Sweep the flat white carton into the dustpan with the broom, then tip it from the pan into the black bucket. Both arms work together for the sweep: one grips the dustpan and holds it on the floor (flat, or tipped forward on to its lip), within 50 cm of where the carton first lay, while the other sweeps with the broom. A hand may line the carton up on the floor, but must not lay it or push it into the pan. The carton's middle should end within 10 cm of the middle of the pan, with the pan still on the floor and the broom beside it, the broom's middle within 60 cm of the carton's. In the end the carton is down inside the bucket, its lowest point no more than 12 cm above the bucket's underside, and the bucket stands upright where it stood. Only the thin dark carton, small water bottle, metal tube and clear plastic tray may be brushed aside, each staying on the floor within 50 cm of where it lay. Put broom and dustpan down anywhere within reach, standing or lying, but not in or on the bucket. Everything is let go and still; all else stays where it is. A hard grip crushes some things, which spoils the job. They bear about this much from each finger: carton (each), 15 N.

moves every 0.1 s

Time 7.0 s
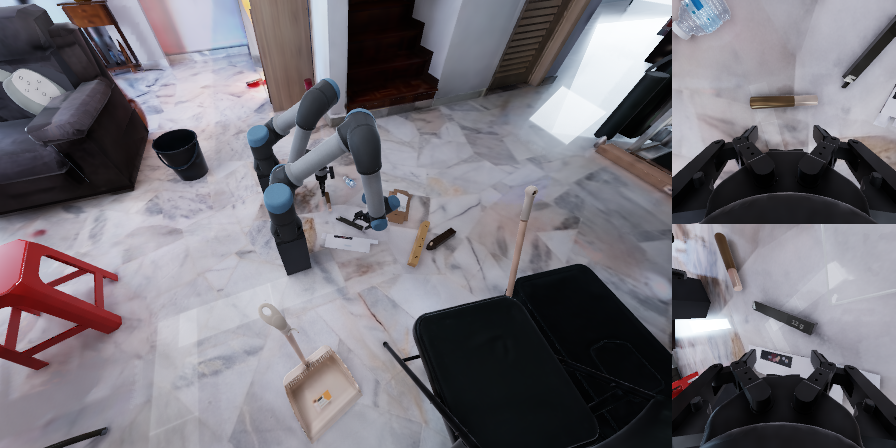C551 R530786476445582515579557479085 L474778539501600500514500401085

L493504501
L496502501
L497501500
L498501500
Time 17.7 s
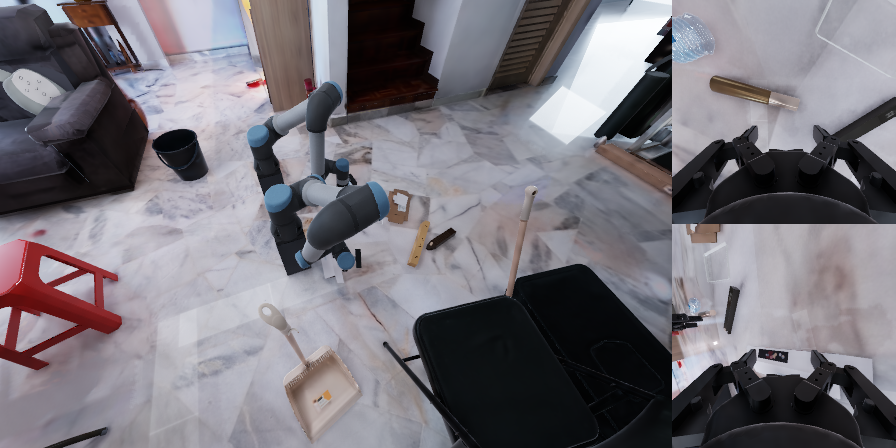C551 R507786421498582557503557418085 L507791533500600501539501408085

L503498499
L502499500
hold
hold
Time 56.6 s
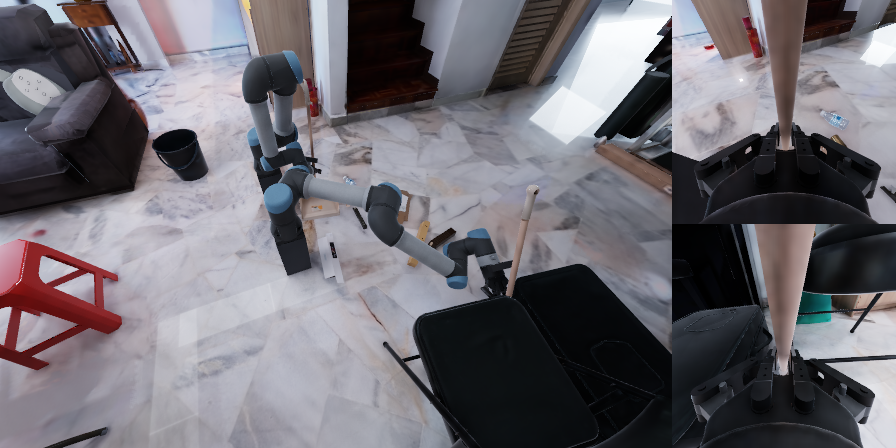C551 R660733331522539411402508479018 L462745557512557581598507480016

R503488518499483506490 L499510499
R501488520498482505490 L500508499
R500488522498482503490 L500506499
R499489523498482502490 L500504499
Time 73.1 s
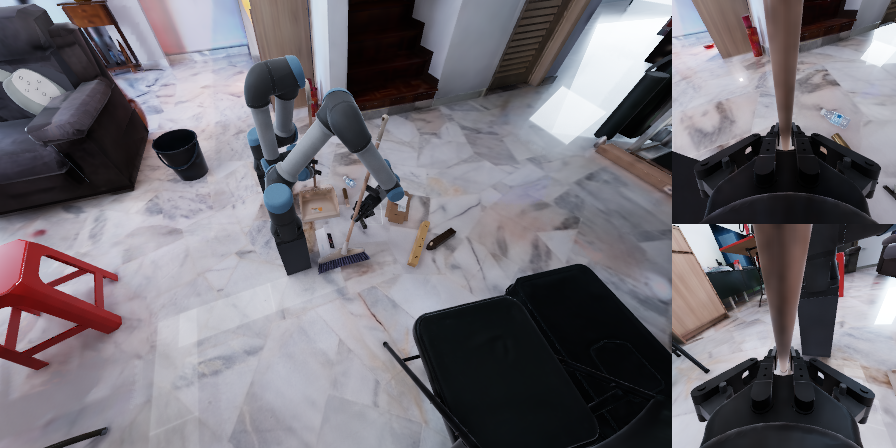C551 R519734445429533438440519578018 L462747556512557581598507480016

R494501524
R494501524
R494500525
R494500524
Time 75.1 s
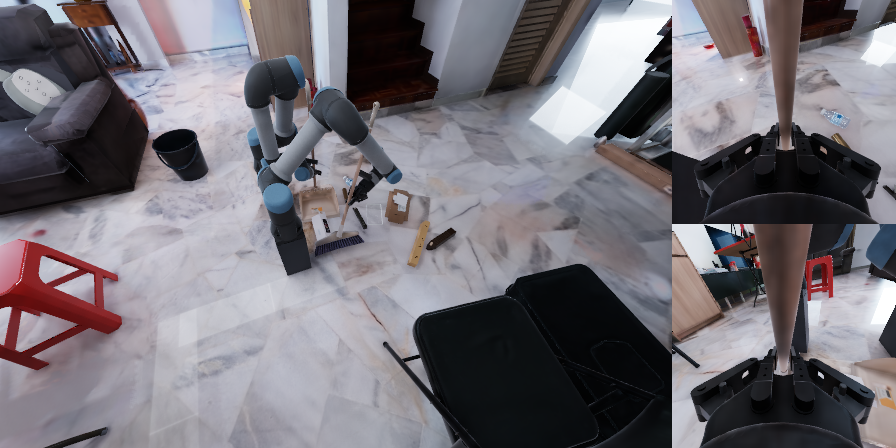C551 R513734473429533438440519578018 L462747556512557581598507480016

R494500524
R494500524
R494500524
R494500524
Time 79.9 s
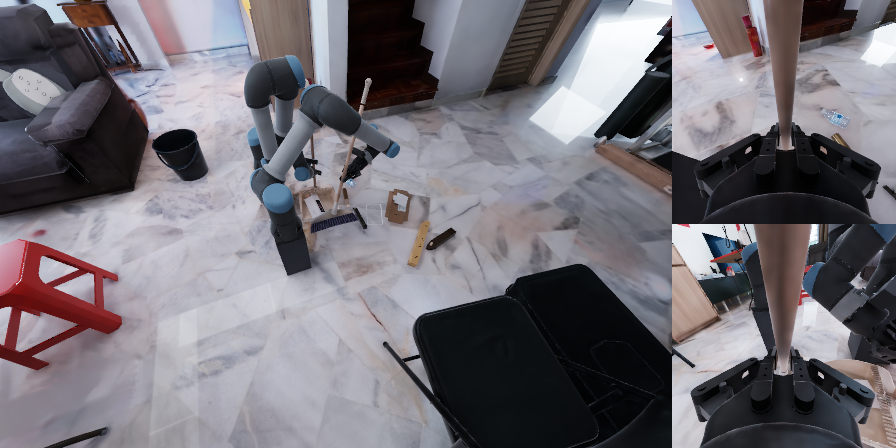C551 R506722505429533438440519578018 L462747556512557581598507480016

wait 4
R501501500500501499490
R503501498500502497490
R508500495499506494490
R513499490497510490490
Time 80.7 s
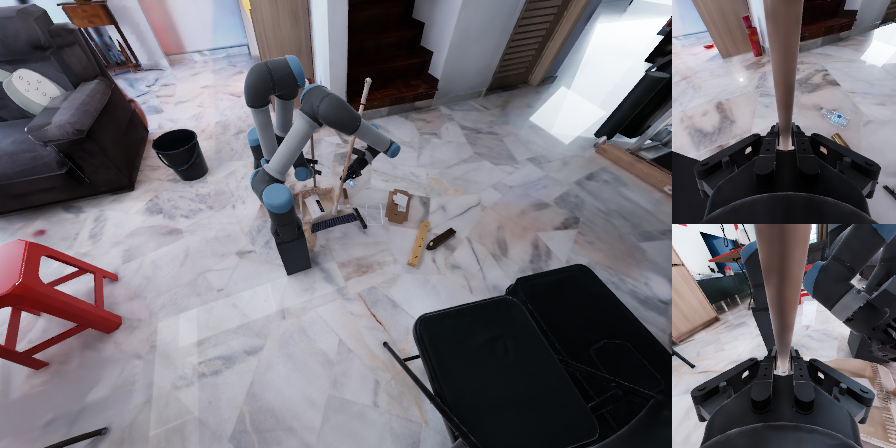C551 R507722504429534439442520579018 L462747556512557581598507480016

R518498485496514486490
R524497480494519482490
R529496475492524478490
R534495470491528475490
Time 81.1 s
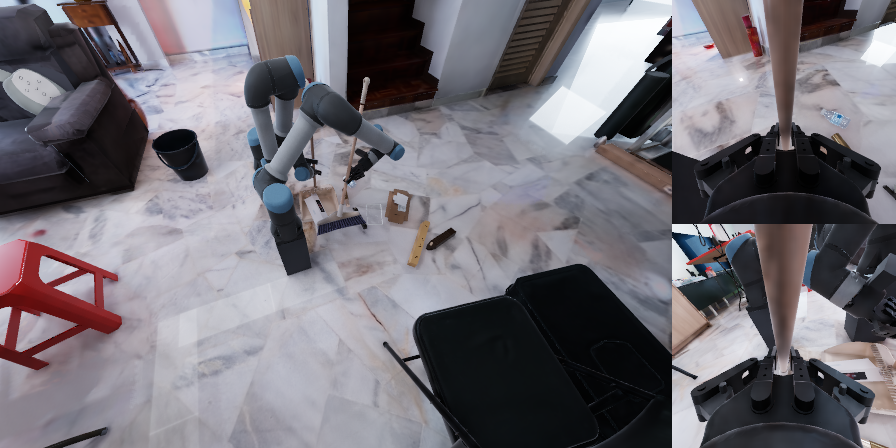C551 R512721500426542448457531585018 L462747556512557581598507480016

R538494465489533473490
R541493460487538471490
R544492454485542469490
R546490449483547468490
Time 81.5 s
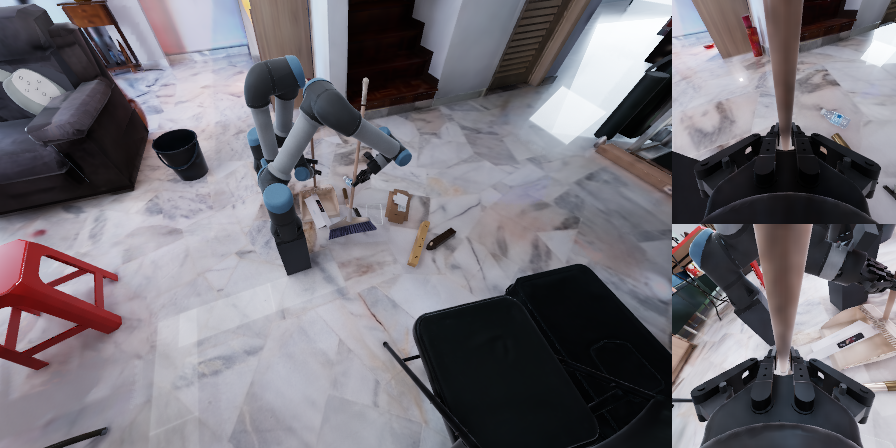C551 R521720491424555465493546589018 L462747556512557581598507480016

R547489444482551468490
R548487438481555468490
R547486433480559469490
R546484429480562470490
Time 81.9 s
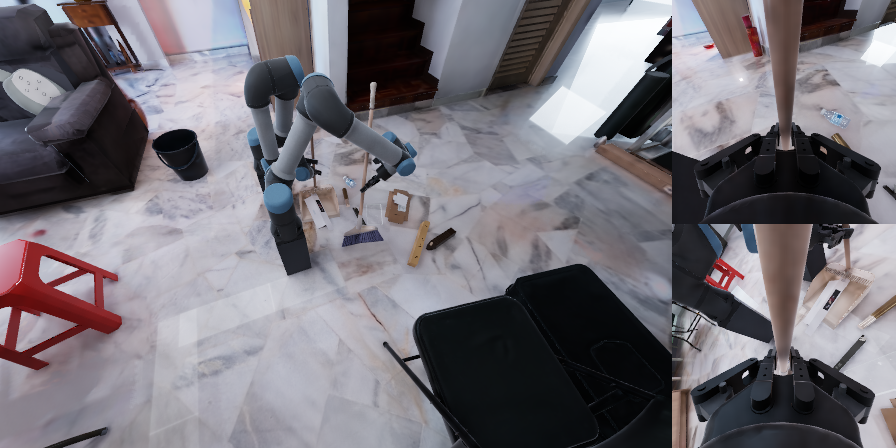C551 R532717479430570485537553576018 L462747556512557581598507480016

R544483424480565471490
R542481420480567473490
R538479417481569474490
R534477414482571476490
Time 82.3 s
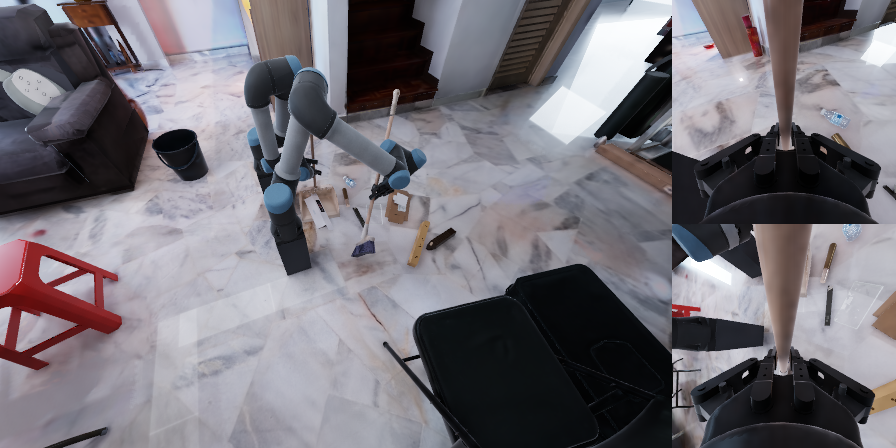C551 R543713458449586508584547528018 L462747556512557581598507480016

R530475412483572477490
R525474410485572478490
R519473410487571479490
R514473411489570480490
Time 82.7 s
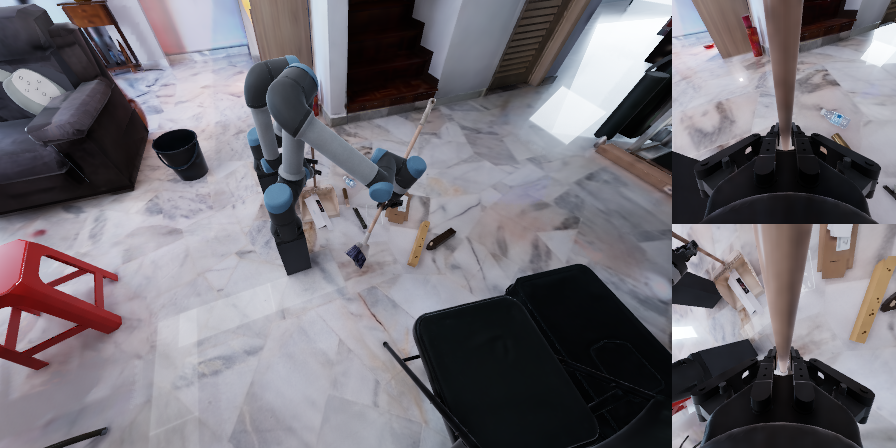C551 R550707437475595519590530469018 L462747556512557581598507480016

R508472413490568481490
R503472416492566482490
R499472420493563482490
R495473424495559483490
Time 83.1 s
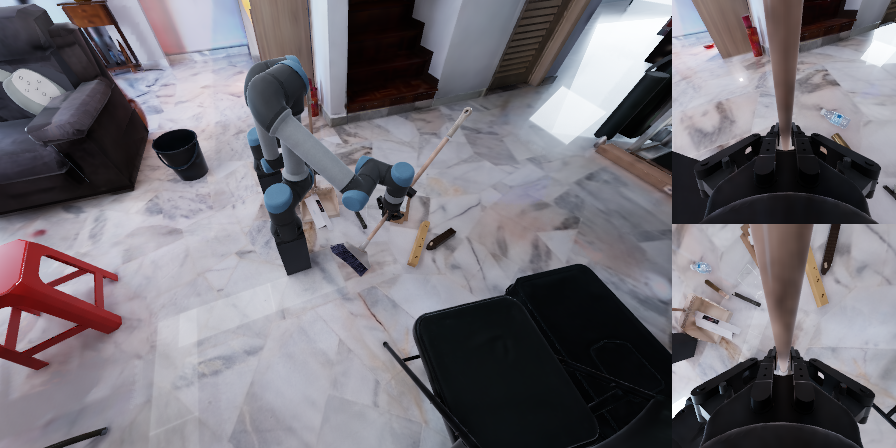C551 R552700417501598519563514424018 L462747556512557581598507480016

R492474430496555483490
R490475436497551484490
R488477442498546485490
R487479449499541487490
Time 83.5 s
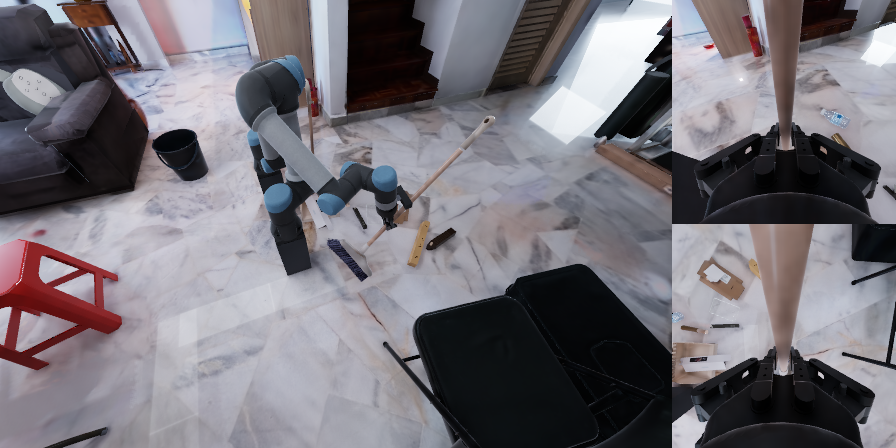C551 R550694401521597511526505404018 L462747556512557581598507480016

R488481456499535488490
R489484464499529490490
R491487472500523492490
R493491480500517494490
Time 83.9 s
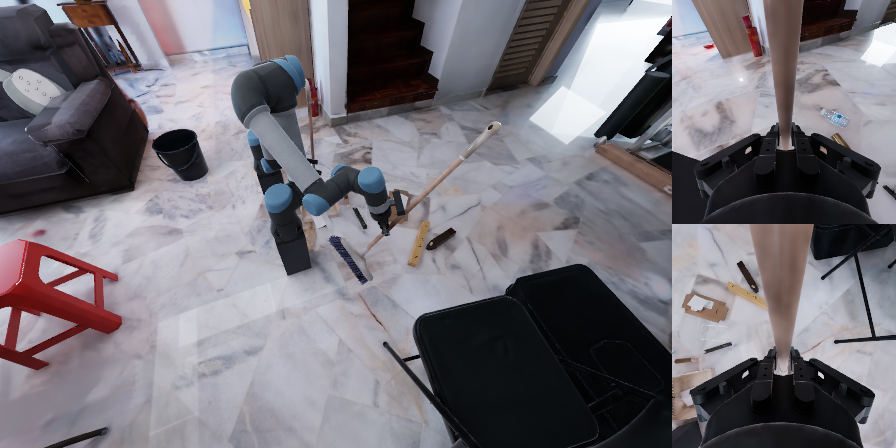C551 R547690391531595504501504400018 L462747556512557581598507480016

R496494488500511496490
R498497493500506497490
R499498497500503498490
R500499498
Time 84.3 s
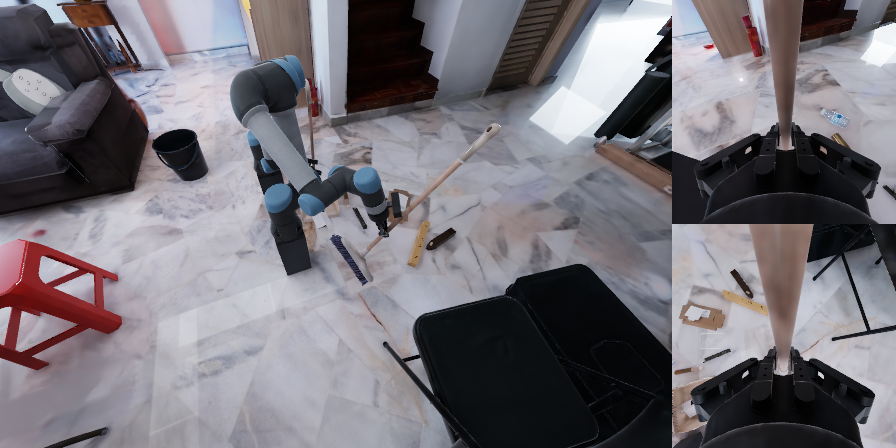C551 R546689389533594502494504400018 L462747556512557581598507480016

hold
R501501497499500500490
R503505491497500501490
R506511480495500503490
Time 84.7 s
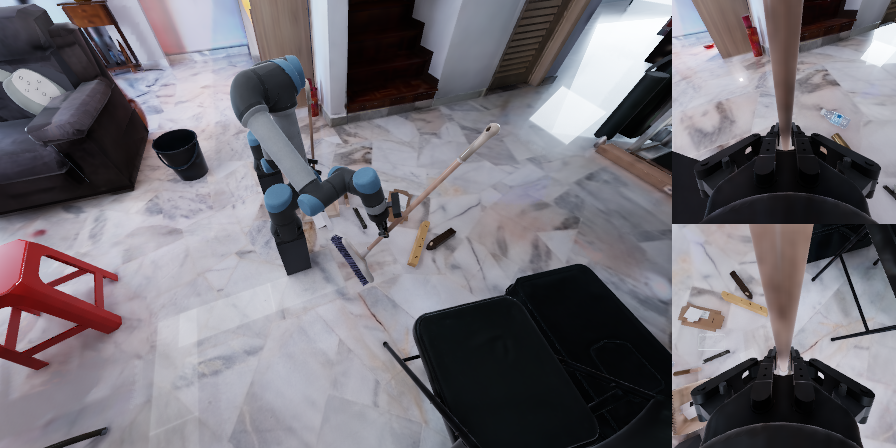C551 R546689388534594501493503400018 L462747556512557581598507480016

R509519466491499505490
R513528452488499507490
R516536438484499509490
R518546427480499511490
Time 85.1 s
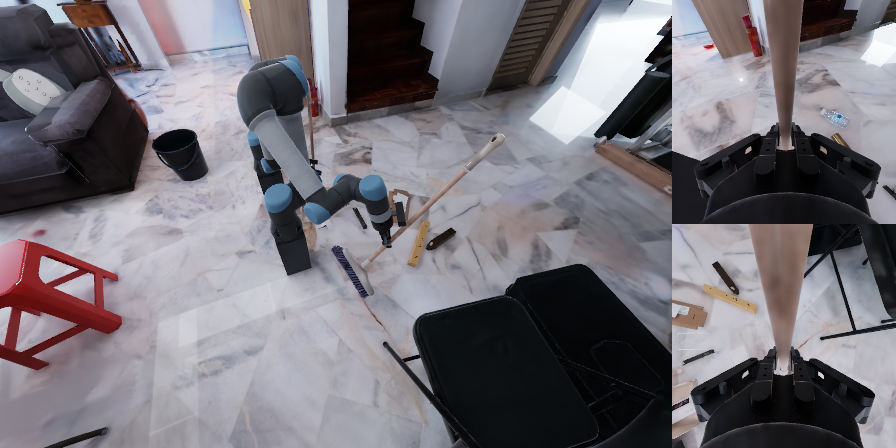C551 R549695378529595492493494400018 L462747556512557581598507480016

R519555417477499513490
R518563410475499515490
R516572406473499517490
R512579406471500518490
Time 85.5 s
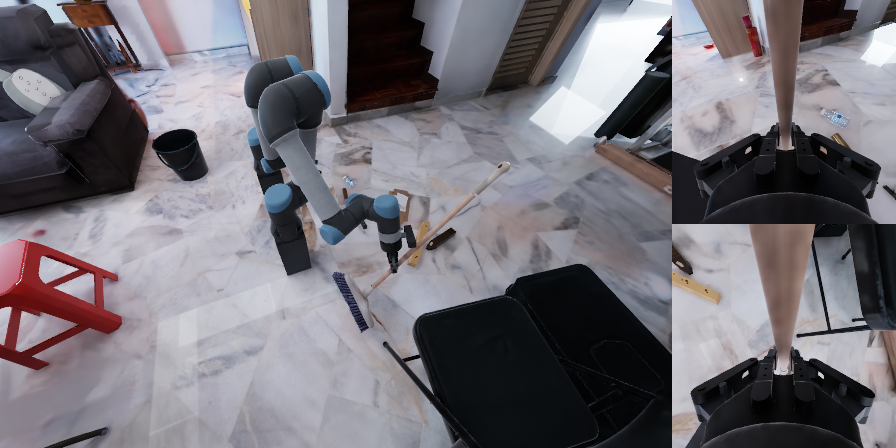C551 R553710357519594473496473404018 L462747556512557581598507480016

R507586408470501519490
R500592414469502520490
R492596422469503521490
R483598433469504521490
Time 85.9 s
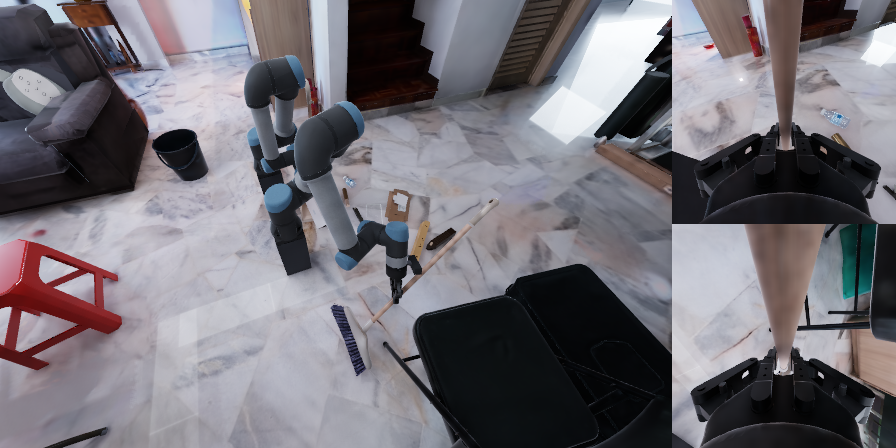C551 R554731335504586450500450414018 L462747556512557581598507480016

R473599446469504521490
R463597460470505521490
R453594474471506521490
R445589487472507521490
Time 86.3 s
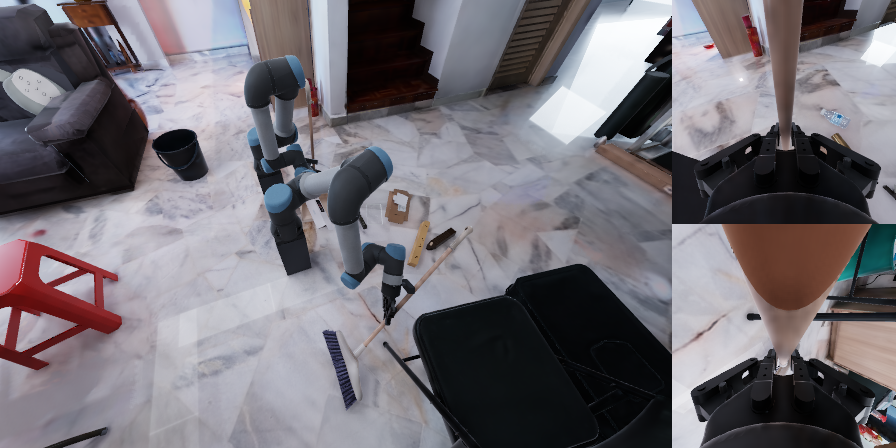C551 R546754323488570430507430429018 L462747556512557581598507480016

R438583500474508520490
R433576511476509519490
R431568520478509517490
R431559526481509516490
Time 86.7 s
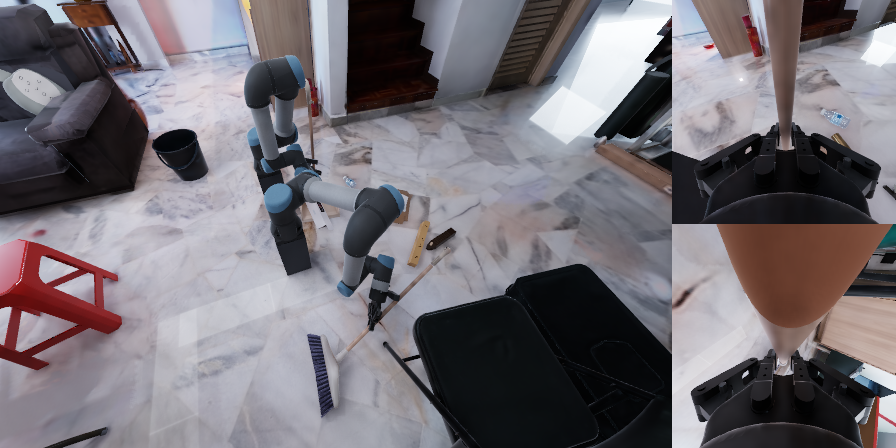C551 R531772324473551419513418444018 L462747556512557581598507480016

R435550529483508514490
R442541530486507512490
R451532527489506509490
R464523521492504507490
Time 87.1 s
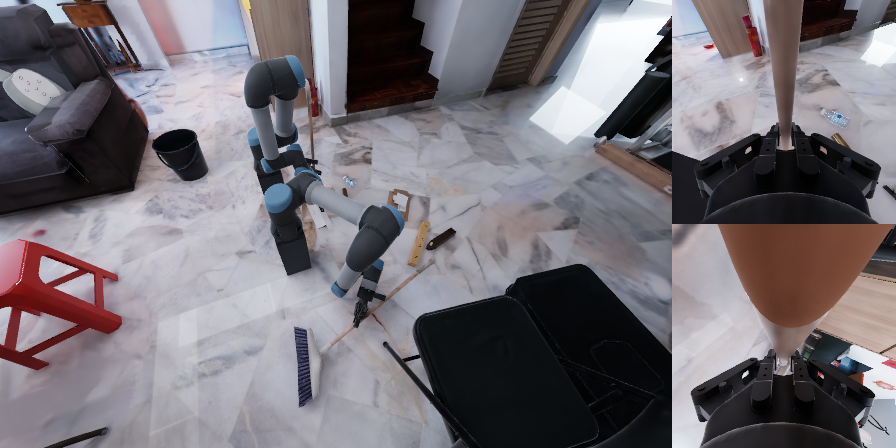C551 R517782330463538415518413454018 L462747556512557581598507480016

R476515515495502505490
R486509509497501503490
R493506506
R497504504
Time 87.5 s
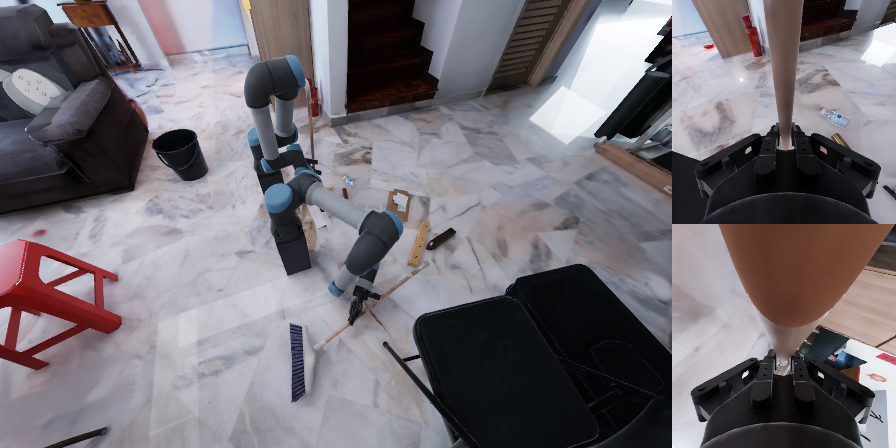C551 R512785332461534414519412456018 L462747556512557581598507480016

R499503503
R500502502
R500502502
hold
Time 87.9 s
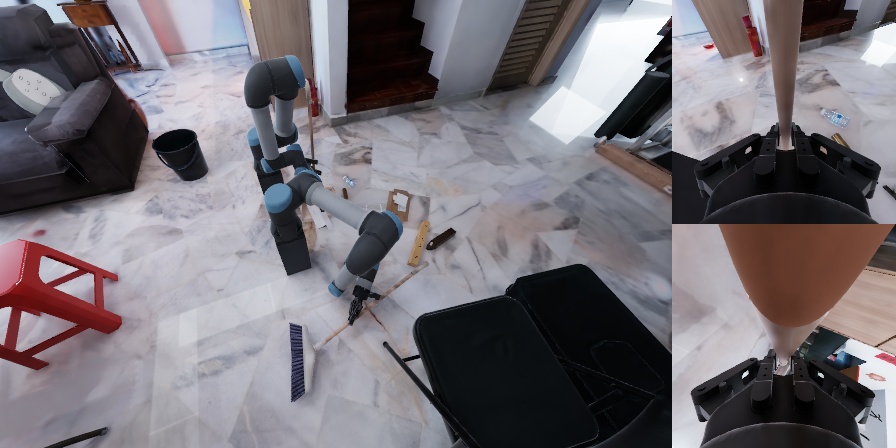C551 R512785333461534414520412457018 L462747556512557581598507480016

hold
hold
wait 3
R501503499504501503490 L500497500499500500490
R501506498507502506490 L500494500498500500490
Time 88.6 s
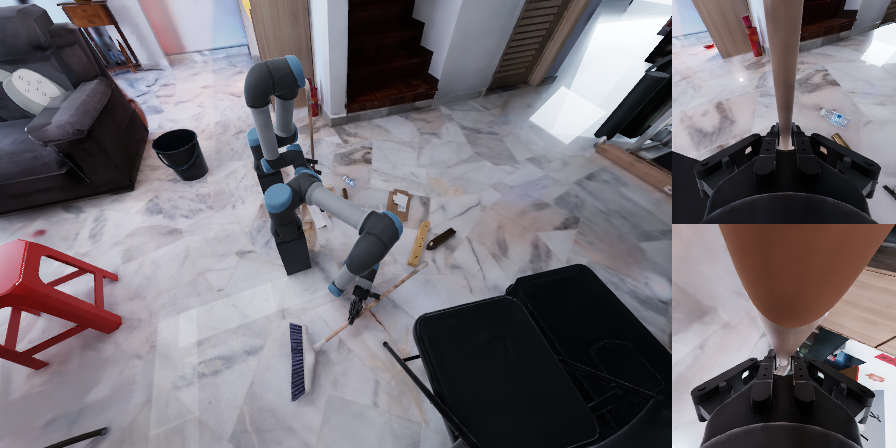C551 R512786333461534414521412456018 L462747556512557581598507480016

R502511497511503511490 L500488500496500499490
R503515496515504515490 L500483500495500499490
R503518496518504518490 L499480500494500499490
R504519496519505519490 L499478500493500499490
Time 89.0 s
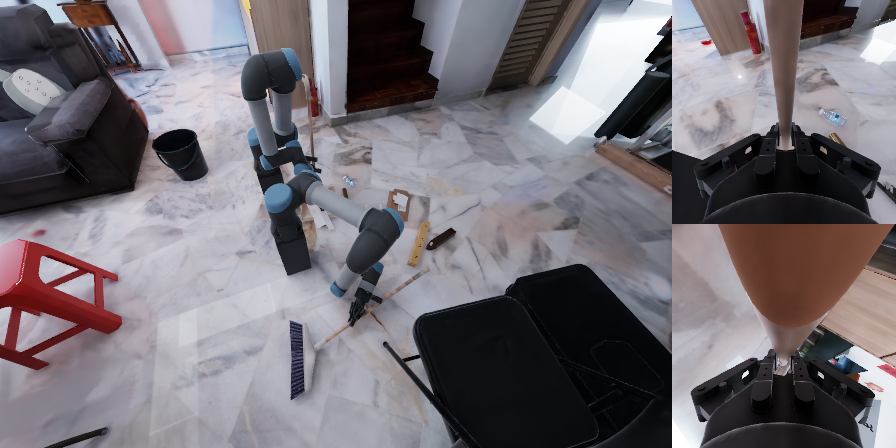C551 R513790333454538420529421446018 L462743556513560579598506480016

R503518496518505518490 L499477500493500499490
R503516496517504516490 L499476501493500499490
R503512496514504513490 L500476501493500498490
R502510496511503511490 L500476501493500498490
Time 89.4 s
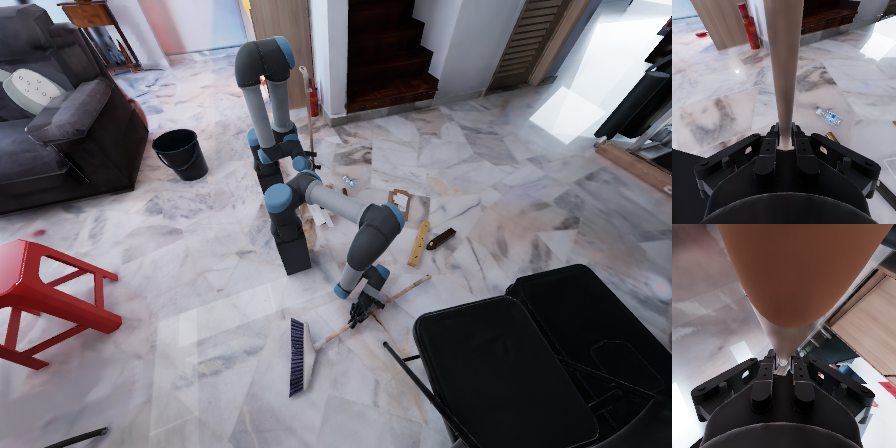C551 R513794332446542427537434435018 L462738556513564576598504479016

R502505497507502507516 L500476501494499499490
R502502498504502504516 L499476501495499499490
R503500499502501502530 L499476501497499500490
R503498500501501500530 L499476501
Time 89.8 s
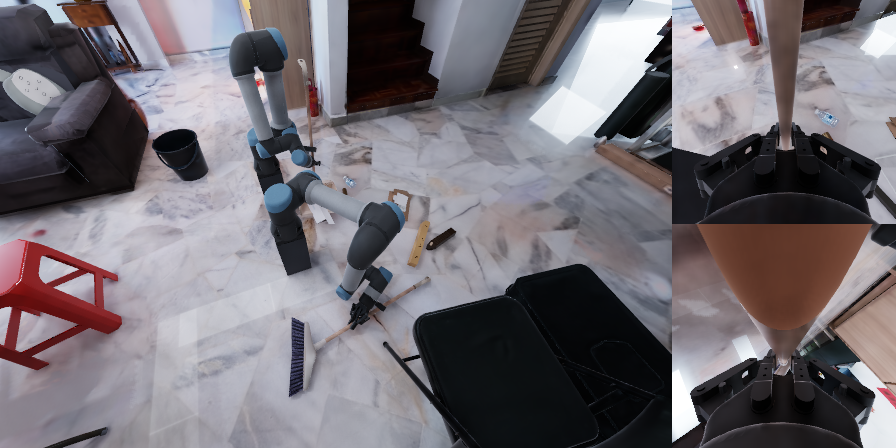C551 R513796332442542430541441430026 L462732556514567573598502480016

R505496502500501499530 L500475500
R507495504500500499516 L500475500
R509493507500500499509 L500475499
R511491510 L500475499
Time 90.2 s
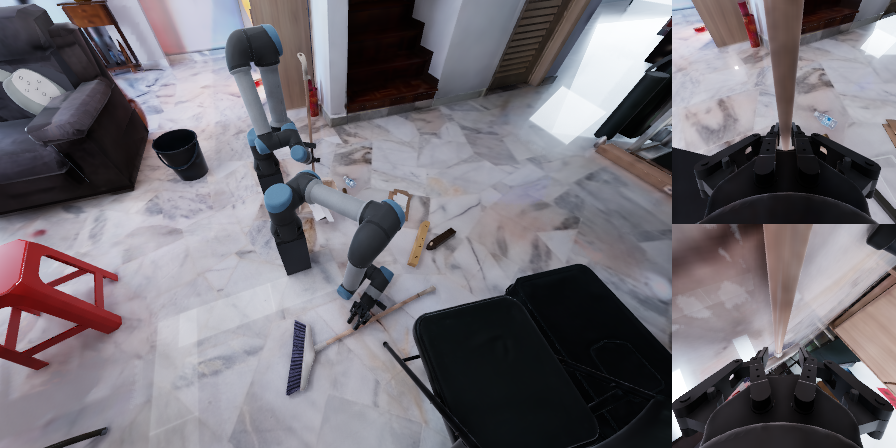C551 R514795333442542430540441430049 L462726556514568572598502480016

R513490513 L500476499
R513490514 L500476499
R511491511 L500481499
R510492511500500499512 L501482499
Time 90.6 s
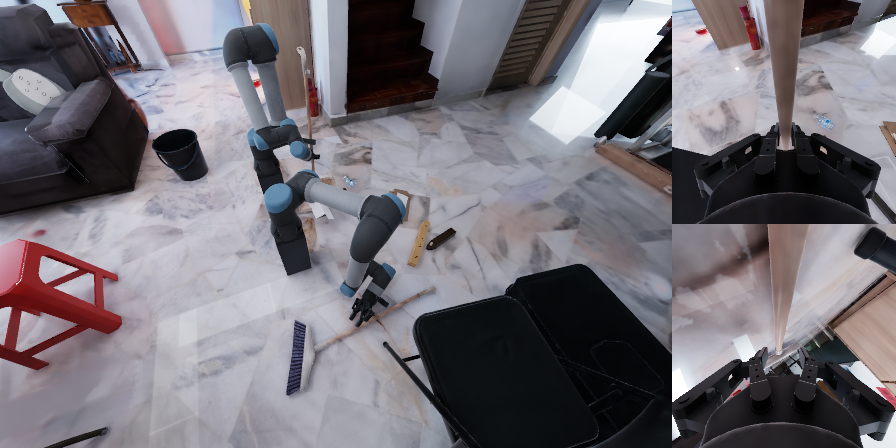C551 R517793336442543430541441430051 L462721556513568572598502480016

R510492510500500499512 L501483499
R509493509500500499512 L501485499
R510491510500500499523 L501482499
R511489511500501499516 L501480499
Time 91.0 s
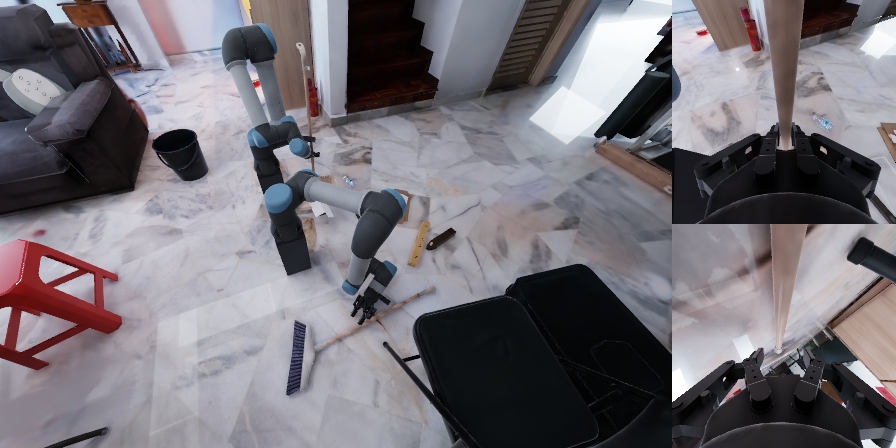C551 R519792338442543430541441430063 L462717556513568572598502480016

R510486511500501499522 L500478499
R509483510500501499522 L500477499
R507480508500500499516 L500476499
R506478506500500499511 L501475499
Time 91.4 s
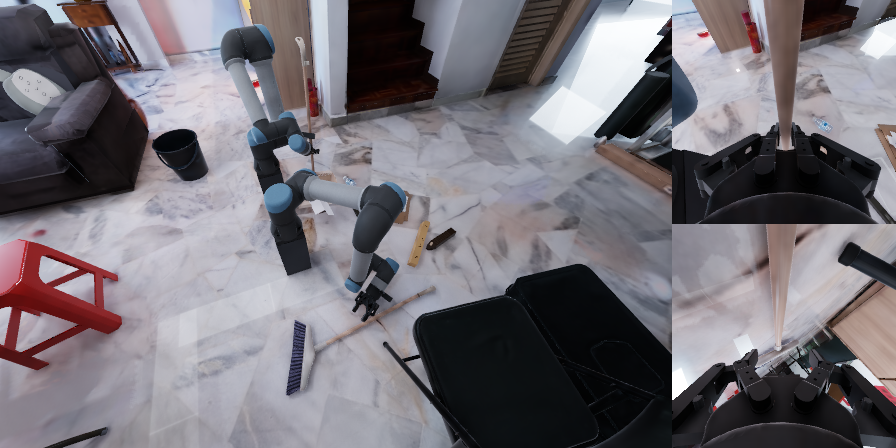C551 R521788341442543431540441430083 L462712556513568572598502480016

R504482504500500499505 L501481499
R503487502 L501487499
R502492501 L501492499
R501495500 L501496499
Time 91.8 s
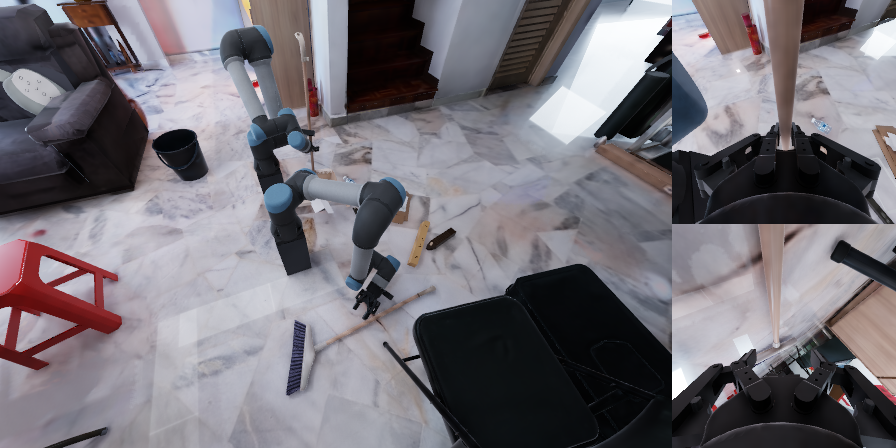C551 R522785342442543430540441430085 L462708556513568572598502480016

R501497500 L501497499
R501498500
hold
hold
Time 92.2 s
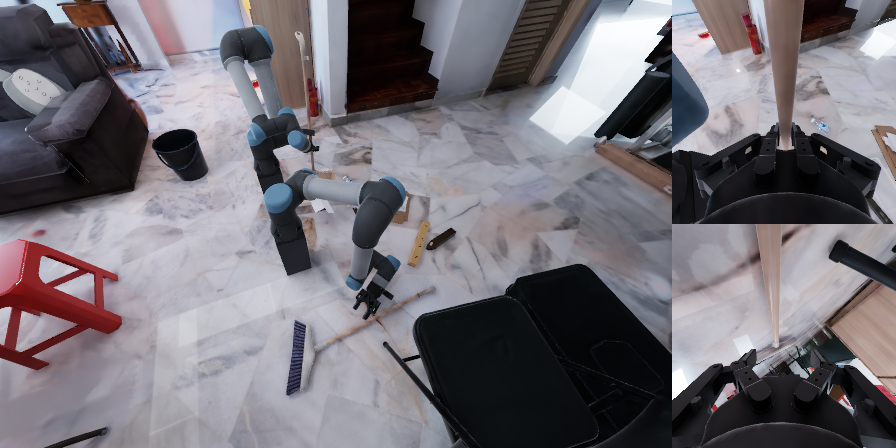C551 R522784342442543431540441430085 L462708556513568572598502480016

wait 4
L500501501
L501500504500499500490
L503499508499497500490
L505497514499495500490
L508495521498492500490
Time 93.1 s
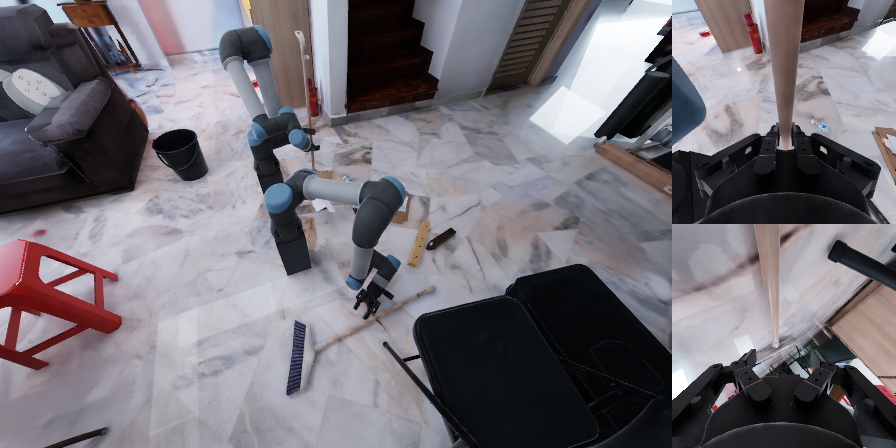C551 R522784342442543431540440430085 L462707558512568572598502482016

L510493528498489500490
L512492536497487500490
L513490544497485499490
L513488553497483499490
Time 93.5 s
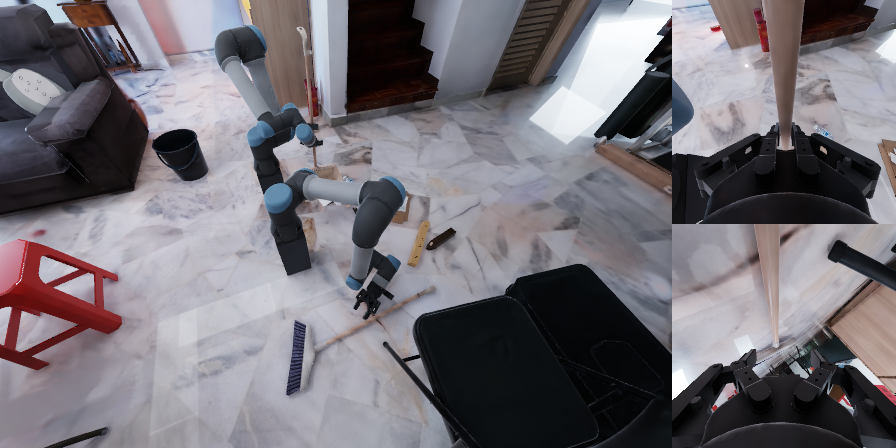C551 R522784342442543431540440430085 L465706564506570571600501490016

L511486562497481499490
L509484572498479498490
L504482582498477498490
L498480592499475498490
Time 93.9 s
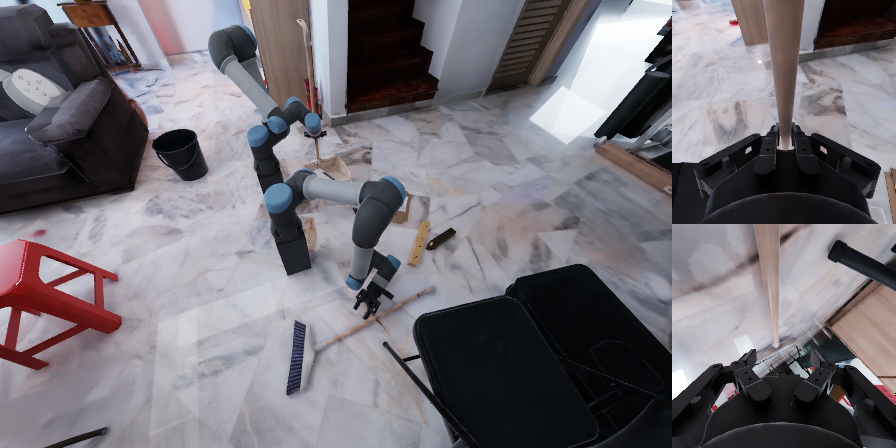C551 R522784342442543431540440430085 L467702582494572570600500509016

L489477601499474497490
L479475609500473497490
L467474616501473497490
L454472620503472498490
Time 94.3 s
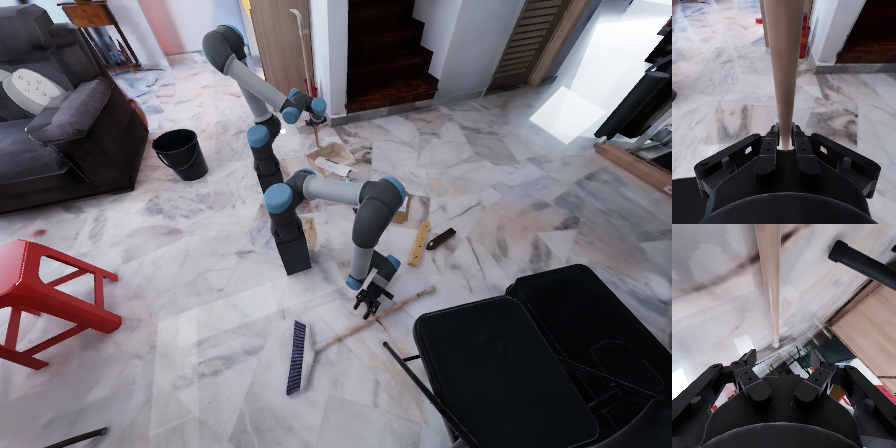C551 R522784342442543431540440430085 L463696607481572566595498531016

L460478593502478499490
L449477594503478499490
L437476594504477500490
L420473600504475500490
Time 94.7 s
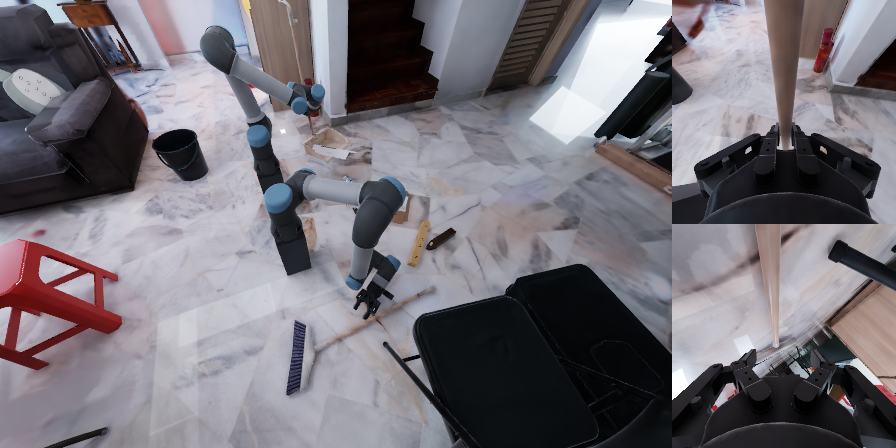C551 R522784342442543431540440430085 L454691628470571564589496546016

L433478579504480500490
L420477579504478501490
L408476576504478502490
L392473577504475503490
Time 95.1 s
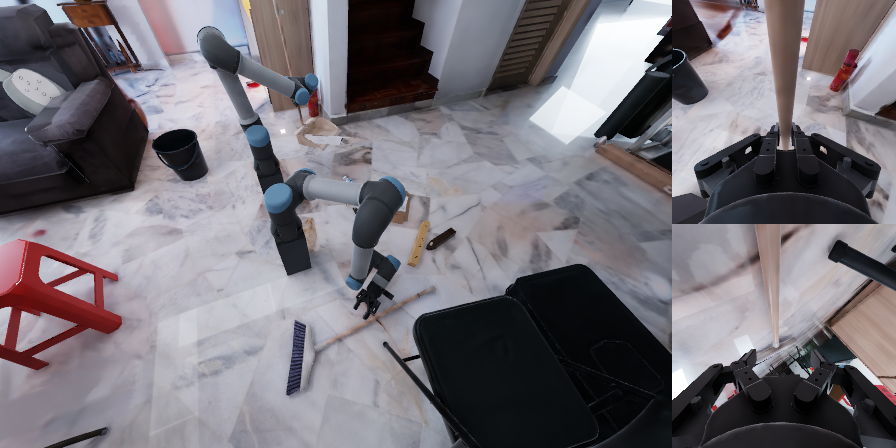C551 R522784342442543431540440430085 L435685648458569559579494562016

L411478559504480502490
L401477555504480503490
L395477548504480503490
L384476544504478504490
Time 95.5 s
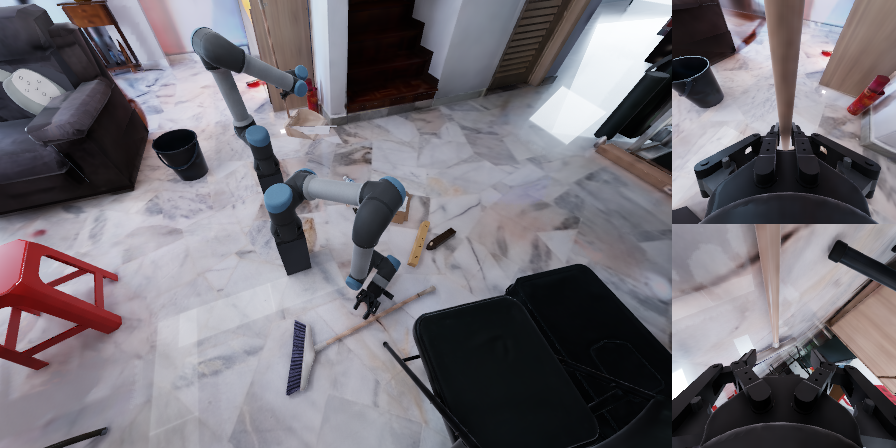C551 R522784342442543431540440430085 L411679664447566553566494575016

L378475538503478504490
L404481527502483504490
L407481520502484504490
L413483514502485504490
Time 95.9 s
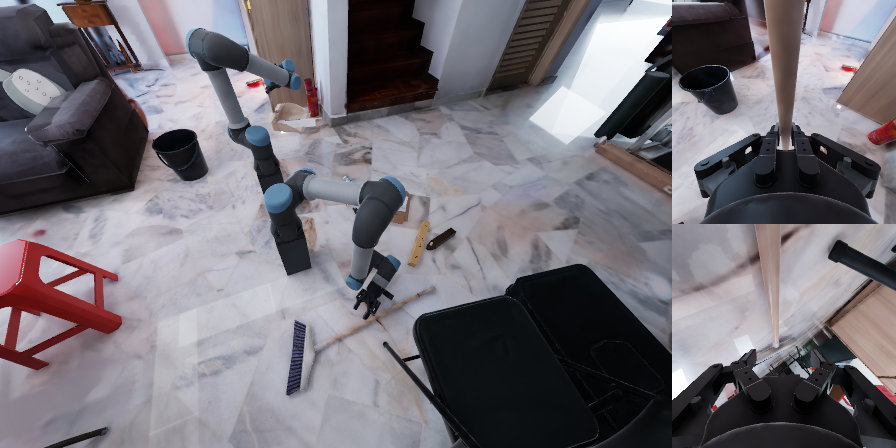C551 R522784342442543431540440430085 L382673672436563544552494585016

L415483510502485504490
L421485506502486503490
L433487503501488503490
L450491501501491502490
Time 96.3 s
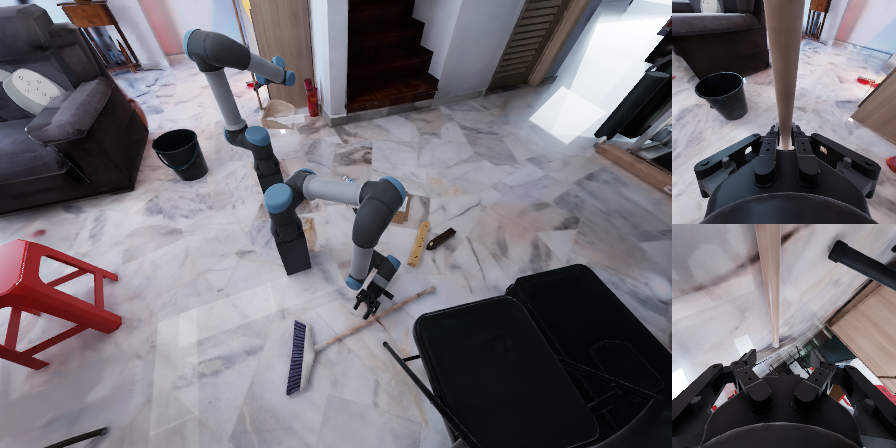C551 R522784342442543431540440430085 L364670674429560537542494591016

L468494501500495501490
L482497500500497501490
L491499501
L496499501
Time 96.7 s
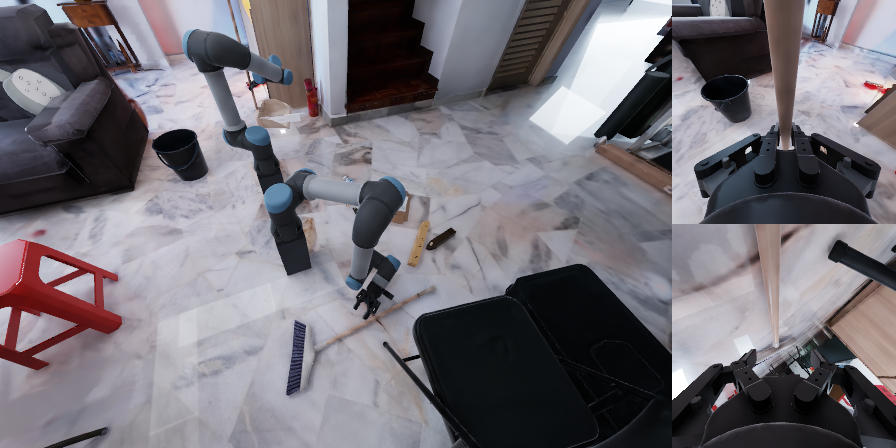C551 R522784342442543431540440430085 L357669674427559534539494592016

hold
hold
L497500502
L488497506499498499490
L473494511498495498490
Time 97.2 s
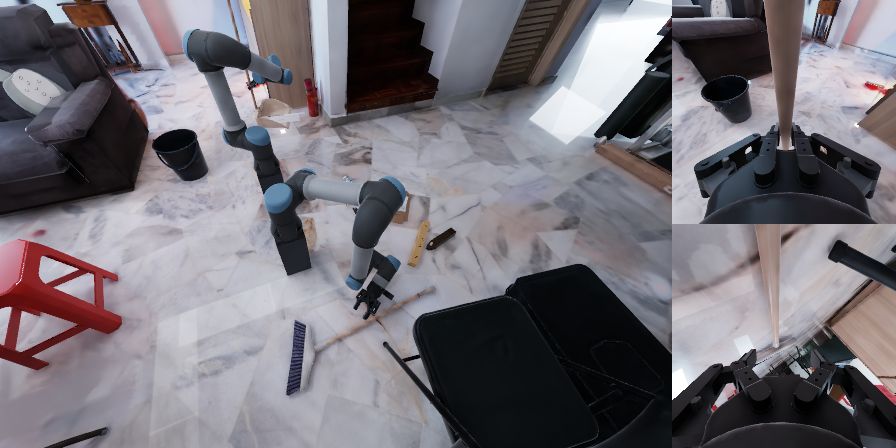C551 R522784342442543431540440430085 L357668674427559534539494592016

L453489518497492497490
L429485524496488496490
L404482527495485495490
L378479527495483494490
